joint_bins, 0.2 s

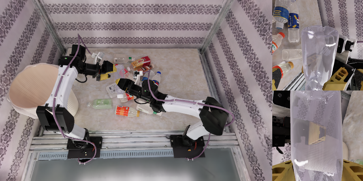R joints 56 85 49 33 -5 68, 253 92 267, 50 87 -6, 30 -24 -92, 48. L joints -5 86 86 -67 63 -10, 293 129 302, 11 -89 -43, -22 -45 87, 92. Camera -181 25 950, 49 -3 -87, -3 -100 2

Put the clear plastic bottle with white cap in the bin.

128 128 128 128 128 128 64 110 126 114 162 118 106 255
